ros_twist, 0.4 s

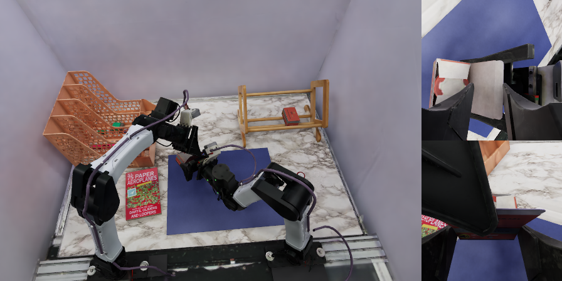R 346 35 107, 82 57 -6, 54 -80 -27, 82. L 353 19 168, 13 -70 -70, -58 -63 52, 39. Camera -127 -18 934, 56 -2 -83, -7 -100 -2

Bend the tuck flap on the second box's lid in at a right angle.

right_twist: {linear: {x: -0.001, y: -0.001, z: 0.000}, angular: {x: 0.00, y: 0.00, z: 0.00}}
right_gripper: {position: 0.070}
left_twist: {linear: {x: -0.015, y: 0.000, z: -0.014}, angular: {x: -0.04, y: -0.02, z: -0.03}}
left_gripper: {position: 0.040}
